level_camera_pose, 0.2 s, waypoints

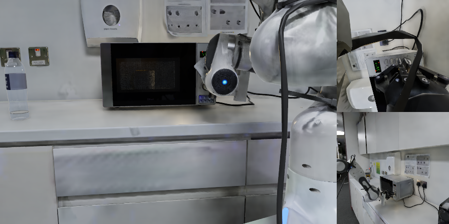R 165 100 1180, 4 7 100, -12 99 -7, 13. Camera 214, 0 18 98, 100 1 0
R541525545504507600488599493013

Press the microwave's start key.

R543523545506507600489599493000
